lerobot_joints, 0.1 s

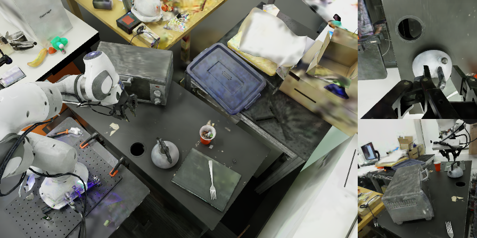R joints 23 -28 -23 -160 -40 126 123, 345 -65 228, -2 -35 -94, 100 -8 1, 34. Camera 58 -586 1299, 35 29 -89, 64 -77 0
{"j1.pos": 22.7, "j2.pos": -27.9, "j3.pos": -23.2, "j4.pos": -160.1, "j5.pos": -40.2, "j6.pos": 125.6, "j7.pos": 122.5, "grip.pos": 39}

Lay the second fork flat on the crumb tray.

{"j1.pos": 31.2, "j2.pos": -28.7, "j3.pos": -15.8, "j4.pos": -163.2, "j5.pos": -34.8, "j6.pos": 125.6, "j7.pos": 127.1, "grip.pos": 38}
